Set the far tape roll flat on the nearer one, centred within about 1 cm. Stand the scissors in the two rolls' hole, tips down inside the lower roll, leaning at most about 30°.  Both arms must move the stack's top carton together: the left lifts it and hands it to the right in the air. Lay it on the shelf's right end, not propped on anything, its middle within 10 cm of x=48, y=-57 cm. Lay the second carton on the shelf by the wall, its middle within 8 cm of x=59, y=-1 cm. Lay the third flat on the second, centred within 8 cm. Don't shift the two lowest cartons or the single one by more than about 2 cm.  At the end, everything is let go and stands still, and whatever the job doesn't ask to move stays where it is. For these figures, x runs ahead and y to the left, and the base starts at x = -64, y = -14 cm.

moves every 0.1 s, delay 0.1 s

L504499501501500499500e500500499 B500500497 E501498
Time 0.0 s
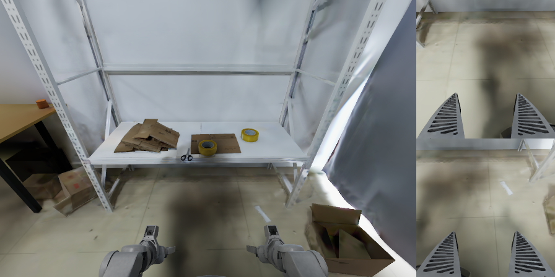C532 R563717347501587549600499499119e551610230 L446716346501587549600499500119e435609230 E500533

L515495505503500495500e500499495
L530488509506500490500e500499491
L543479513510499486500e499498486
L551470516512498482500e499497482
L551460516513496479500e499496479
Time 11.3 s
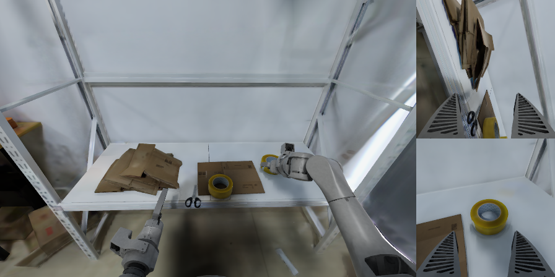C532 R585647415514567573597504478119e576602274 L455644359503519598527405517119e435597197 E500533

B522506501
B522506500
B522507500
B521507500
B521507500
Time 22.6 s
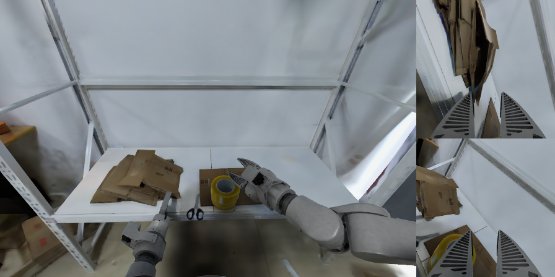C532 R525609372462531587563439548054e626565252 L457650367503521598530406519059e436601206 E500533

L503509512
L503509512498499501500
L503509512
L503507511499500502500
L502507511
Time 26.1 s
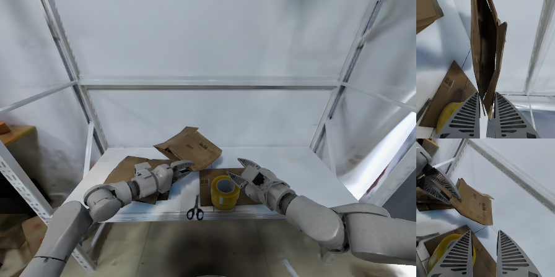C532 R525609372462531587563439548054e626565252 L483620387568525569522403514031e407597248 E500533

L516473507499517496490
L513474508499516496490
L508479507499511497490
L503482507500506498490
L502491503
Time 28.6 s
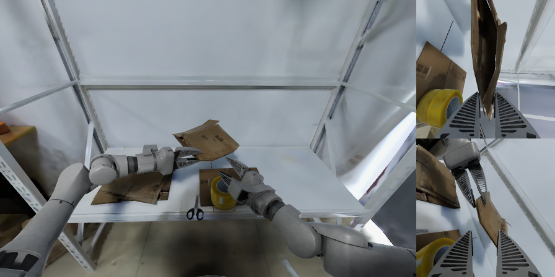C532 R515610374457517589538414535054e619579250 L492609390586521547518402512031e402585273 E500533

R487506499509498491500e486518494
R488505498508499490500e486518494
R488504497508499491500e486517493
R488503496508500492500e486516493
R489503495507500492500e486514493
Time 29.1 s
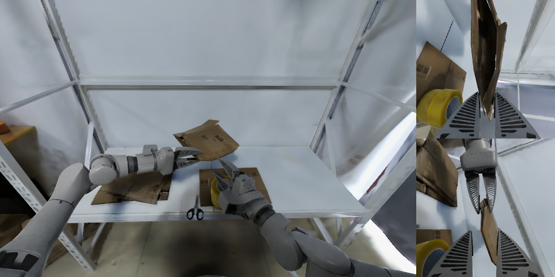C532 R509610373457508590522404519054e613587247 L492609390586521547518402512031e402585273 E500533

R490500496507500493500e487513494
R492500496506501494500e488511494
R493501496505501495500e490510495
R495499497504501496500e492507496
R496501498502501497500e494505497
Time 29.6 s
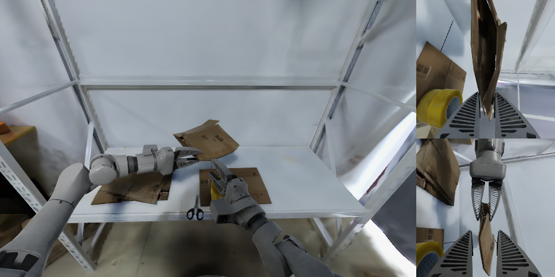C532 R504609371457502590511401507054e607592244 L492609390586521547518402512031e402585273 E500533

R498501499501501498500e496504498
Re498502499
R501503501
R501503501
R501502501
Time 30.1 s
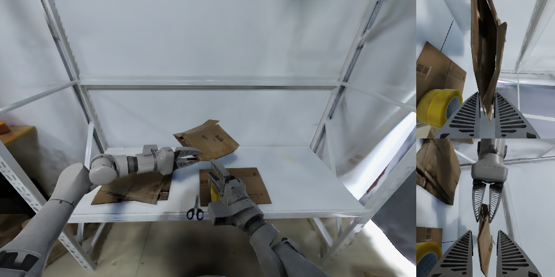C532 R503608371458501591508400505054e606594244 L492609390586521547518402512031e402585273 E500533

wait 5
R497500505
R494500510
R495498509
R494497509
R493498511 Le494494500
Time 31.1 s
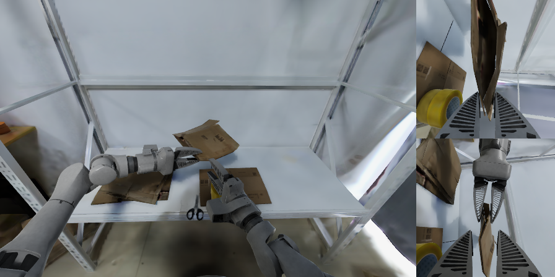C532 R502610374458502591508400506054e604595245 L492609390586521547518402512031e402585273 E500533

R492497513 Le493493501
R492496512500499499500 L497499502
R493496511
R494496510
R494496509
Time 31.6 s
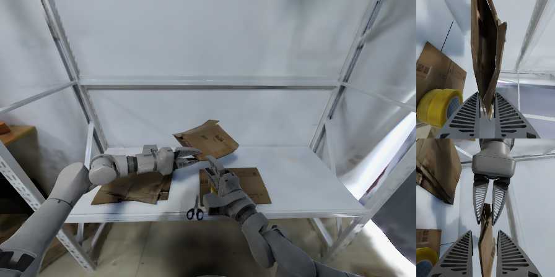C532 R500610378458503591507400507054e601597249 L491609390586522547518402512031e400584273 E500533

R494497508
R495497508 Le494494501
R495497507 Le494493501
R496497506 L497500501
R496497506
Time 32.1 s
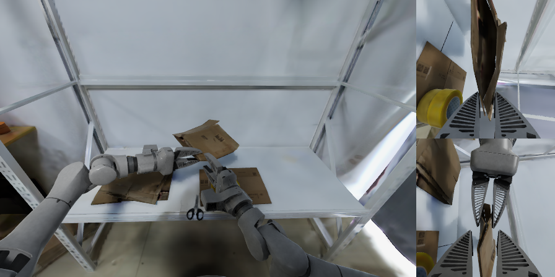C532 R498610382458503591507400506054e599598252 L491609390586521547518402512031e399582273 E500533

R496497506
R496497505
R497497504
R497497504
R497497504
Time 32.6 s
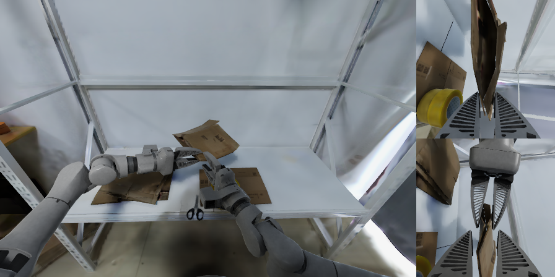C532 R497610384458503591507400506054e598598253 L491609389586521547518402512031e399582273 E500533

R497497504
R498497504
R498497503 Le496495501
R498497503 Le496495501
R497497504 L498500501
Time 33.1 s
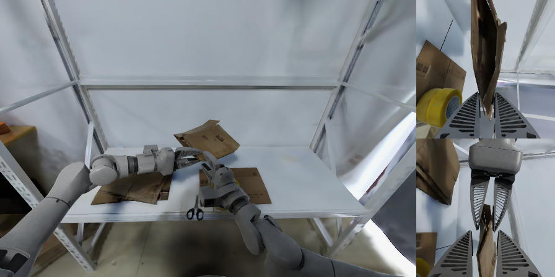C532 R496610386458503591507400506054e597598254 L492609389586521546518402512031e398581273 E500533

R497497504
R498496504
R498497503
R498497503
R497497504
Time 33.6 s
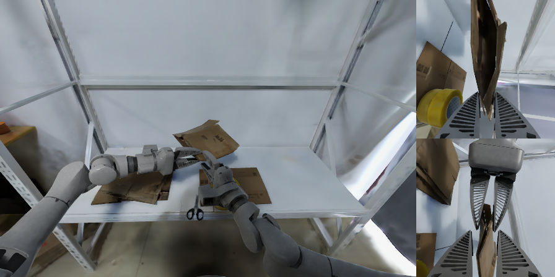C532 R495610387458503591507400506054e596599255 L491609389586521547518402512031e398581273 E500533

R498496503
R498496502501500500460
R499497501501500500460
R499497501501500500466
R499499501500500500480
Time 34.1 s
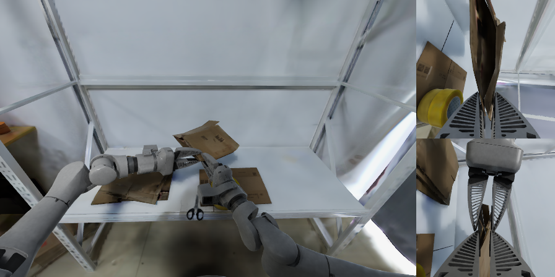C532 R495609387458502591507400505021e595599256 L491609389586522547518402512031e398581273 E500533

R500499501500500500481
R500499501500499500481
hold
hold
L500499499500500500540
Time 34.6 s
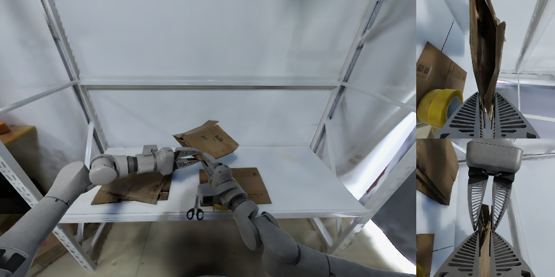C532 R495609388458502591507400505020e596599256 L491609390586522547518402512031e398581273 E500533

L500499499500500500540
L500499500500500500539
R501498500 L499503500500500500513
R501498500 L499503500
R500498501 L499504500
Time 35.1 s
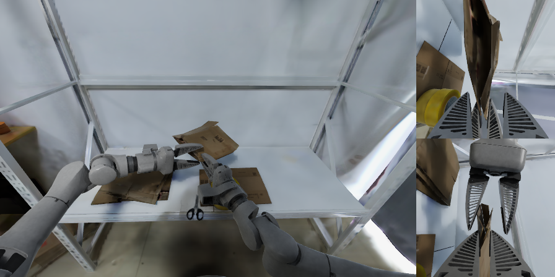C532 R495610388457503590507400506020e596599256 L492608389586520547517402511073e398581273 E500533

L500503500
L500502500
hold
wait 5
R511504506500503501490e498501497
R543518522499510502490e497504491
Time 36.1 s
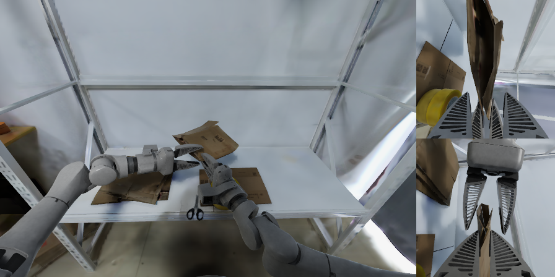C532 R496609388458502591507400505020e596599255 L492608389586521547517402511073e398581273 E500533

R586542536496518503490e496506483
R627562538494525504490e496506475
R660575525493531504490e497506471
R601554505495519502490e498504480
R606552491495519501490e499503479
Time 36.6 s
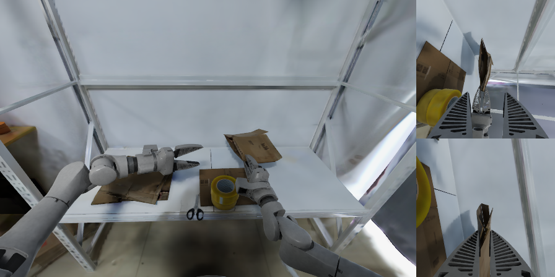C532 R550628405494504600515401505020e594601248 L492608389586521547517402511073e398581273 E500533

R642552482497526502490e499502477
R600544480496518500490e499501483
R573537474496513500490e499501485
R563524478498512501490e499500489
R538519483498508500490e500500492
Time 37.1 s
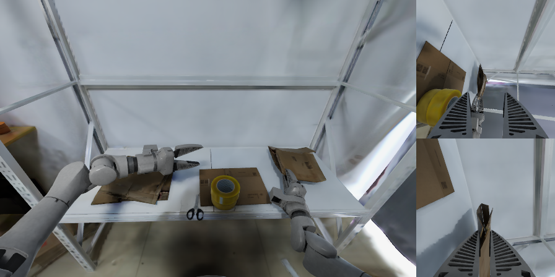C532 R600644399525507596518402503020e594602241 L492608389586521547517402511073e398581273 E500533

R507509492
R501505496
R500505496
R500505496
R500505496
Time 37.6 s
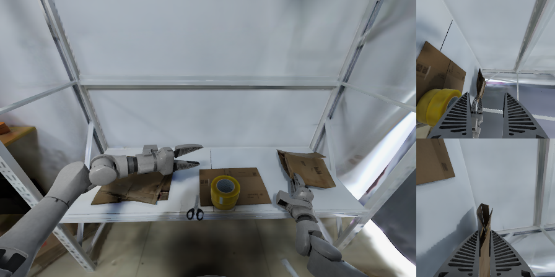C532 R606647396529508595518402503020e593602240 L492608389586521547517402511073e398581273 E500533

R500504497
R500502499
hold
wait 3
R500505498
R501511497
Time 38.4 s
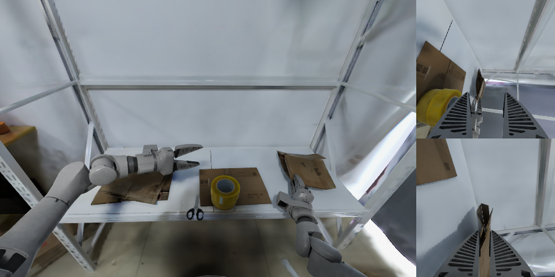C532 R606648396530509595518402503020e593602239 L492608389586521547517402511073e398581273 E500533

R499514498499499500519
R499514499497499500519
R500512501496499499517
R500508501
R501508503492499498500
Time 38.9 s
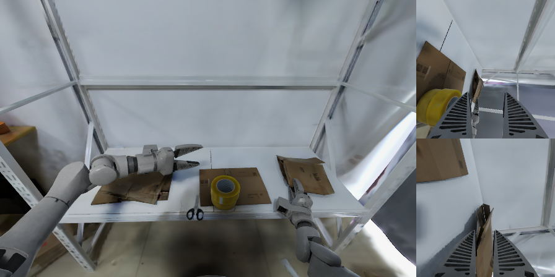C532 R606656394529513595517402508037e593602240 L492608389586521547517402511073e398581273 E500533

R500510505486498497500
R501506507484498496500
R502506507484498496500
R501500500491498497500
R499498492496499499500
